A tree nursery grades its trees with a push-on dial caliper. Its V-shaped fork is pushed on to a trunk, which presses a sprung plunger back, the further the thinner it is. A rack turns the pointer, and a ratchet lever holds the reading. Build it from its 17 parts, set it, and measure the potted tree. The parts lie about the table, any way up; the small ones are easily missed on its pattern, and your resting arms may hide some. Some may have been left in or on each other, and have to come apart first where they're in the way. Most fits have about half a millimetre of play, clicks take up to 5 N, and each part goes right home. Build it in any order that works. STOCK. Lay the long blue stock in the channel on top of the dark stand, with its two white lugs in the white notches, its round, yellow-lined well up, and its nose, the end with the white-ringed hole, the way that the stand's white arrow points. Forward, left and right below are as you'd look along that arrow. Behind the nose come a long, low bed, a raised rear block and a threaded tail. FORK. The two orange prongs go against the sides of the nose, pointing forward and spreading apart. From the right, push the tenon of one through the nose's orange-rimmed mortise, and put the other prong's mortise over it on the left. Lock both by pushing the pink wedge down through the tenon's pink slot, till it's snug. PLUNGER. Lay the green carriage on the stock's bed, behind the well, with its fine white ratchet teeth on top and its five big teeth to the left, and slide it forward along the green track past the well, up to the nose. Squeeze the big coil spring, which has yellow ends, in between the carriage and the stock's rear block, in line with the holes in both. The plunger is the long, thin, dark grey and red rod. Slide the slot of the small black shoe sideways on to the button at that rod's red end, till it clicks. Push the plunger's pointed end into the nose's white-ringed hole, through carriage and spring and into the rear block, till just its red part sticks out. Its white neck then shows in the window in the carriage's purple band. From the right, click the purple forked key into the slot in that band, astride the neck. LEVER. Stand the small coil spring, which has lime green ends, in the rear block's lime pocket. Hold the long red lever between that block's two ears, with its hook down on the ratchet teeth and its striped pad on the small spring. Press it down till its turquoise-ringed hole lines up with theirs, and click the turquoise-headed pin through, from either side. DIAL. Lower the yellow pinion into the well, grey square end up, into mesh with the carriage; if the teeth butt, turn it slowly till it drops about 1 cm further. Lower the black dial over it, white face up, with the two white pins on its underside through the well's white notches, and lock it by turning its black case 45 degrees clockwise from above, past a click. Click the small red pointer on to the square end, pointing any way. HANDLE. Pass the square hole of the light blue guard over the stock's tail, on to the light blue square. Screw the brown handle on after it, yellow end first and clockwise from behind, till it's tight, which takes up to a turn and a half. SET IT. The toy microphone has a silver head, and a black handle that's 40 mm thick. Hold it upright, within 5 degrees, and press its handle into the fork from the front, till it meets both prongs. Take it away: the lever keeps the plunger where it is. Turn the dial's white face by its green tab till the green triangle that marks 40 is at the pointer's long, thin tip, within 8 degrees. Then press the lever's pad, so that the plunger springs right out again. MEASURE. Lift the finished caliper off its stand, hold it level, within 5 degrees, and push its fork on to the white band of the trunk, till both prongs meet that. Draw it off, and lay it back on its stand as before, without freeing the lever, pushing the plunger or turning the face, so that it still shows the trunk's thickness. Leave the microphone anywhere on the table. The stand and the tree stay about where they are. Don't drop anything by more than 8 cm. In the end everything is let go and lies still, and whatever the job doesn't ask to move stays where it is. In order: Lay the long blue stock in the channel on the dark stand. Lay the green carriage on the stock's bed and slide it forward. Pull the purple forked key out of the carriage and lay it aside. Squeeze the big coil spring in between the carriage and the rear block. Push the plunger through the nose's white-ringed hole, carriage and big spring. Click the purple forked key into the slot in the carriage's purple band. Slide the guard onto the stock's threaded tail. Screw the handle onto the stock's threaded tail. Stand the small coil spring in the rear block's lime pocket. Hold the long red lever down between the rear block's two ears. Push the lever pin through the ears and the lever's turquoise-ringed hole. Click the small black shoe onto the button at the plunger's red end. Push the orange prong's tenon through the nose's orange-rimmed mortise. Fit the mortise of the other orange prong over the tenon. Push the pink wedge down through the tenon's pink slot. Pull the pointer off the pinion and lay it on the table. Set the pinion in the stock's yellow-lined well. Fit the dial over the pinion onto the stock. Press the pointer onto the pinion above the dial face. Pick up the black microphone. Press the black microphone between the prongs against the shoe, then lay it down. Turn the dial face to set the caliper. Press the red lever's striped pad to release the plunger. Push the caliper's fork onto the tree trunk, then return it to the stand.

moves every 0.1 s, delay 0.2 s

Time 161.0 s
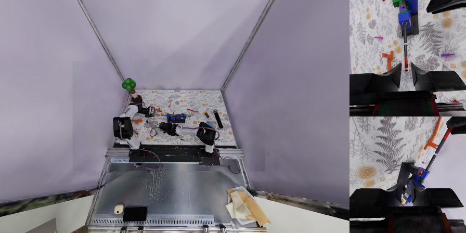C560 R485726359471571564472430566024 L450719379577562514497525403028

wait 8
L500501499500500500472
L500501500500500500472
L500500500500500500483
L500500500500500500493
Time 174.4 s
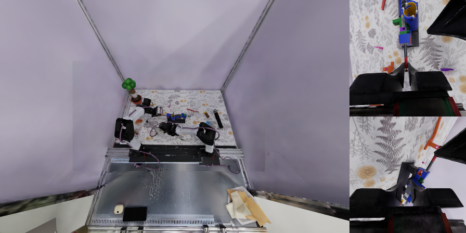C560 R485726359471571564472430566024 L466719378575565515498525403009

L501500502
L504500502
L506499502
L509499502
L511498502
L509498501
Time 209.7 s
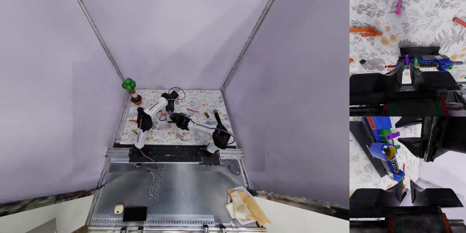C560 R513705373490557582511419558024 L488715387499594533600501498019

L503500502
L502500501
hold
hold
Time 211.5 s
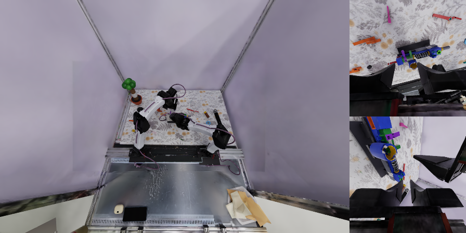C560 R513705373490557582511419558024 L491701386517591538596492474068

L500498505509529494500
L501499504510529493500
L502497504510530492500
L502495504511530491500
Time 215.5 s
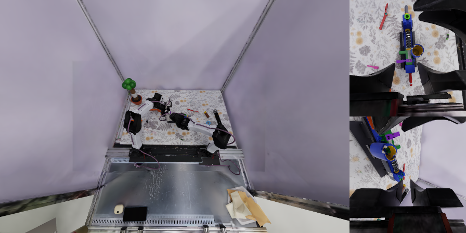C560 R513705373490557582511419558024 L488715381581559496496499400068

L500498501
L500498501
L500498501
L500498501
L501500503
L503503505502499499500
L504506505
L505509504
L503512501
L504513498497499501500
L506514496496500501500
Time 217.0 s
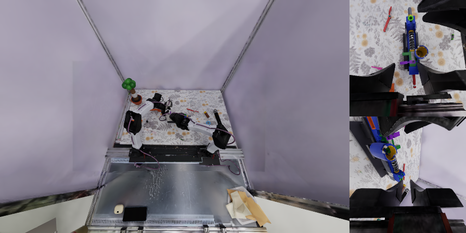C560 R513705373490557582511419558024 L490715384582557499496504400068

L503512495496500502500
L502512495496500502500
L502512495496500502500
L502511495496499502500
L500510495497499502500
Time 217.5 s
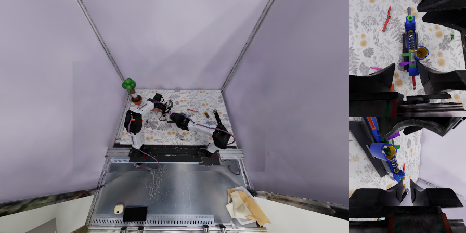C560 R513705373490557582511419558024 L490716383582557498496503400068

L499508497497499502500
L498504500
L499499503
L499496502
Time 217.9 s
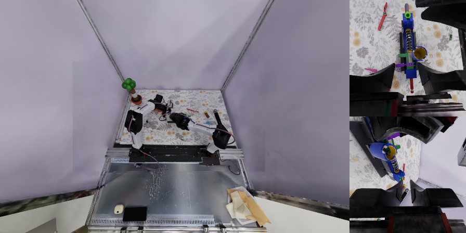C560 R513705373490557582511419558024 L491719382581558496496499400068

L499495502
L500495502
L500495502
L500495502
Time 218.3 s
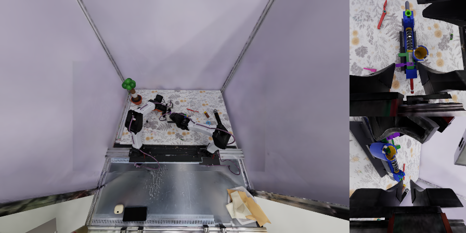C560 R513705373490557582511419558024 L491720382581559496497498400068

L500495502
L500495502
L500495502
L500496502
L500497501
L500497501
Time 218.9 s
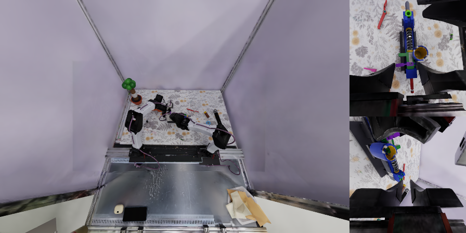C560 R513705373490557582511419558024 L491720382581559496497498400068

L500497501
L500497501
L500498500
hold
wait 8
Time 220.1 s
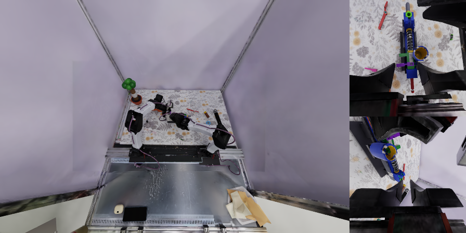C560 R513705373490557582511419558024 L491719382581559497497499400068

hold
L500501500500500500486
L500501500500500500486
L500501500500500500490
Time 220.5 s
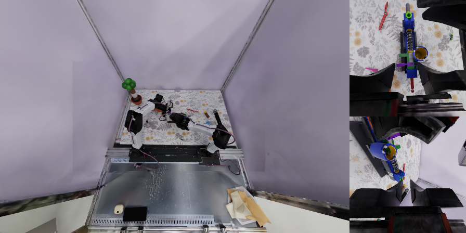C560 R513705373490557582511419558024 L491719382581559497497499400067

hold
hold
hold
L500501498500500500460
L500501496500500500460
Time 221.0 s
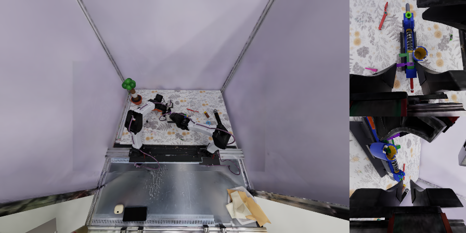C560 R513705373490557582511419558024 L491719382581559497497499400058

L499501496500500500460
L499501496500500500460
L500502496500500500460
L499502496
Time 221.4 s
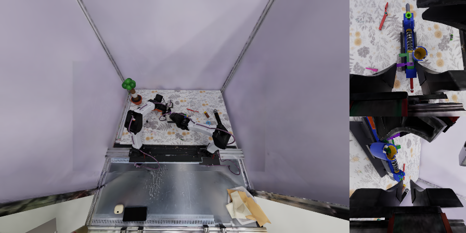C560 R513705373490557582511419558024 L491718382581559497497500400057

L499502496
L500502496
L500502496
L500502496
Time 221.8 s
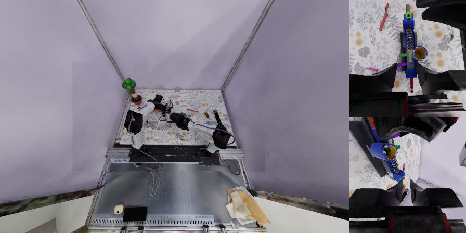C560 R513705373490557582511419558024 L491718382581558498497501400057

L500502497
L500502497
L499502497
L500502497
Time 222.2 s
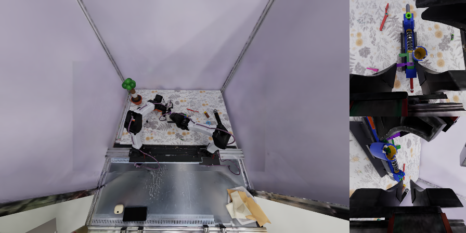C560 R513705373490557582511419558024 L491718382581558498497502400057

L500502497
L500502497
L499502497
L499502497
L500501497
L500501498
L500501498
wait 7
L499501497498501501514
L499502496498501501512
L494497495497501501511
L489490499
L484480503501500500500
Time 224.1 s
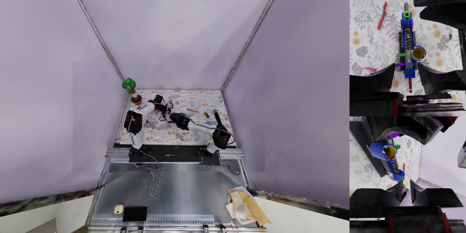C560 R513705373490557582511419558024 L491719381581559497497499400068

L479471506502499499500
L482473506
L486479505
L496485509505501497500
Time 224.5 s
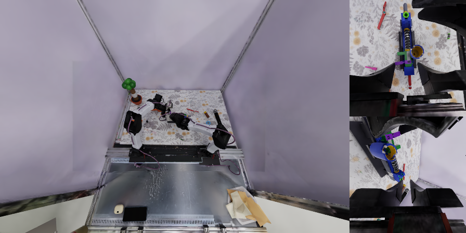C560 R513705373490557582511419558024 L488716380580560496497498400069

L501487514508502496500
L503486517510502495500
L503485519511502495500
L504486518510502495500
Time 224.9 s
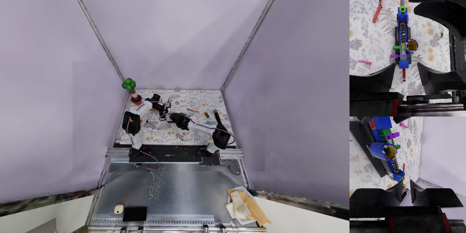C560 R513705373490557582511419558024 L484715377578562494499491400069

L504489515508501496500
L502495510505501497500
L500500505
L500502502
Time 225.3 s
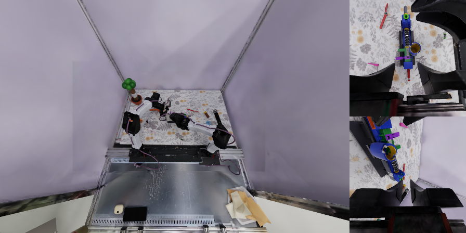C560 R513705373490557582511419558024 L486711381580559497497499400069

L500503500
L500503499
L500503499
L500503499
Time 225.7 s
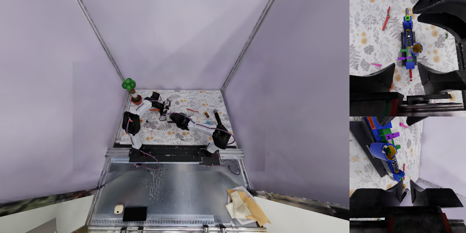C560 R513705373490557582511419558024 L486711382581558498496501400069

L500503499
L500503499
L500503499
L500503499
L499503499
L502505502499497500500
L505507504499496500500
L507512504498495500500
L506518502496494501500
L504519499496495502500
L505520497496496502500
L505518497497497502500
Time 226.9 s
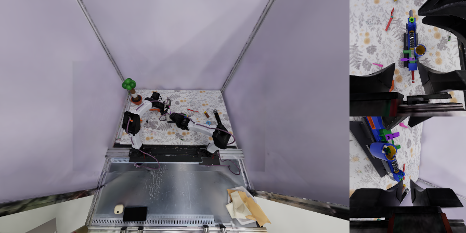C560 R513705373490557582511419558024 L487712384582557501500501400069

L504517496497497503500
L504517496497498503500
L504517496498498503500
L505518495498498503500
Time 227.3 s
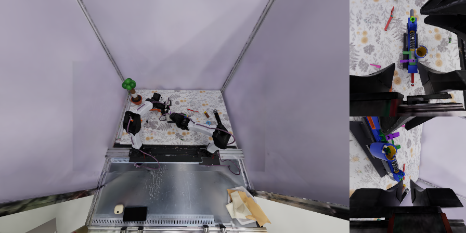C560 R513705373490557582511419558024 L488714384583556501502499400069

L506519494498499504500
L505517495498499504500
L502514496498499504500
L500512497499498503500
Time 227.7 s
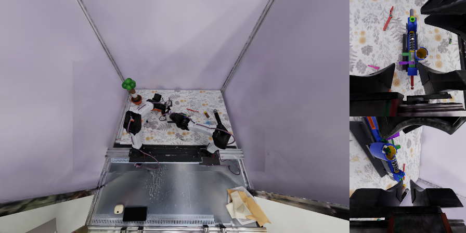C560 R513705373490557582511419558024 L490716383583556500502498400069

L499510497499498503500
L499510497499498503500
L498510497499498503500
L499509497499499503500
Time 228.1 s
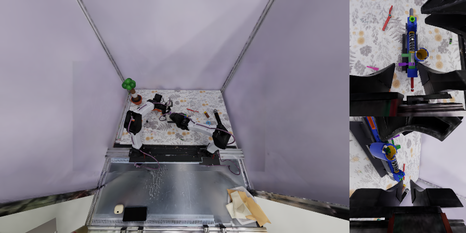C560 R513705373490557582511419558024 L491717383583556500502498400069

L500505498
hold
hold
hold
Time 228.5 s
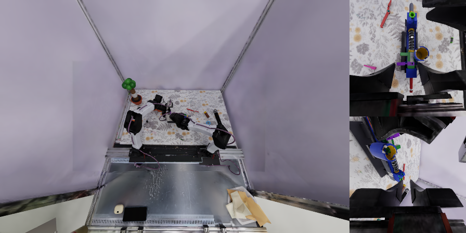C560 R513705373490557582511419558024 L490719382581558500503497400069

hold
L499500499500500500486
L499500499500500500486
L500499499502502500489
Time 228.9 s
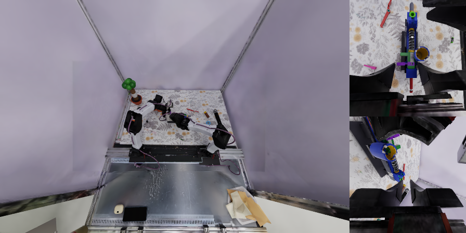C560 R513705373490557582511419558024 L490719382581559501503497400067

L500498500504503500500
L500498500505504500495
L501497500506505500495
L501498499506505500490
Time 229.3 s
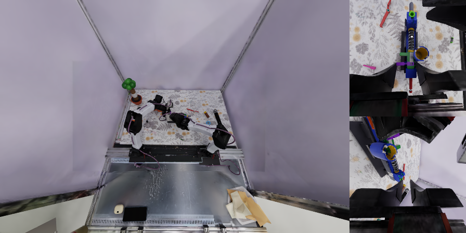C560 R513705373490557582511419558024 L490719382581559500503497400057

L501498499506505500490
L501498498506505500490
L501498497506506500490
L501498497506505500490
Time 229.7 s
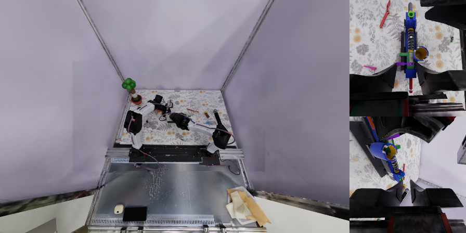C560 R513705373490557582511419558024 L490719382581559500501498400056

L501497500506504500460
L500498500505503500460
L499498501504501500460
L499498501504501500490
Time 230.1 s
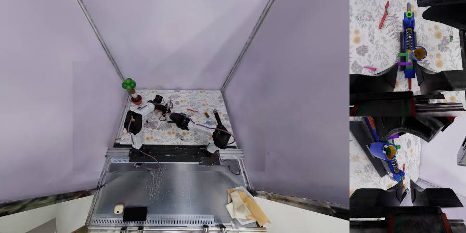C560 R513705373490557582511419558024 L491719381581558499500499400050

L499498501503501501490
L499498501503501501490
L499498501503501501490
L499498501503501501490
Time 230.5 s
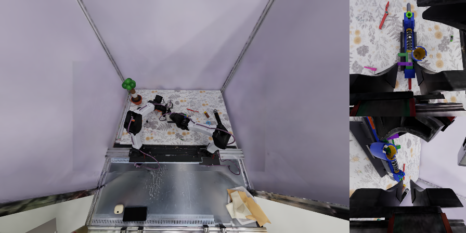C560 R513705373490557582511419558024 L491719381581558499500499400050

L499498501
hold
hold
hold
hold
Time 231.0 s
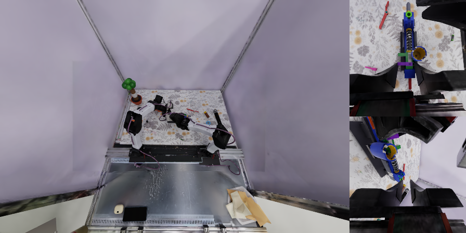C560 R513705373490557582511419558024 L491719381581559500499501400050

hold
hold
hold
L498500499499500500514
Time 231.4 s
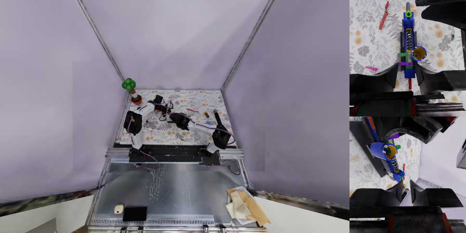C560 R513705373490557582511419558024 L491719381581559500499501400050

L498500498499501500512
L493496496498501501511
L490491493495499501500
L486482496494497500500
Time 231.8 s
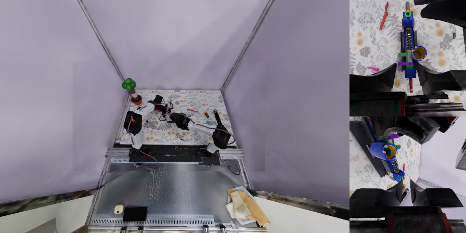C560 R513705373490557582511419558024 L490719381580559500496505400060

L484471502496496498500
L488472503497496498500
L495478502497497497500
L500486498495498497500
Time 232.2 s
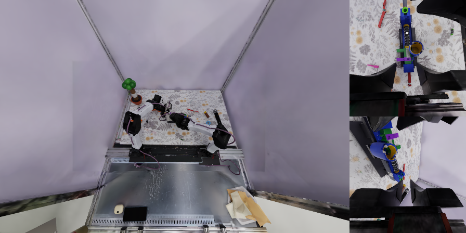C560 R513705373490557582511419558024 L486716381579561499495505400060

L503492497494498497500
L503492499494497497500
L504491500495497497500
L504492500495497497500
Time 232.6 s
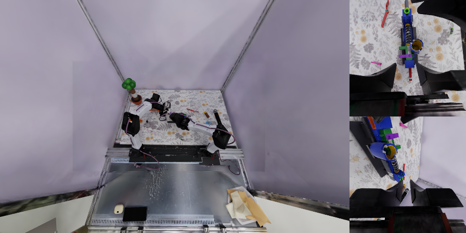C560 R513705373490557582511419558024 L484714381579561500496506400061

L503494499495498497500
L502497498495498498500
L502499498496499499500
L502501498
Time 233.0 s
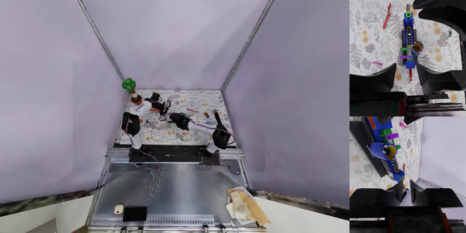C560 R513705373490557582511419558024 L485712382580560501497505400060

L501502499
L499503500
L499503501
L499503500
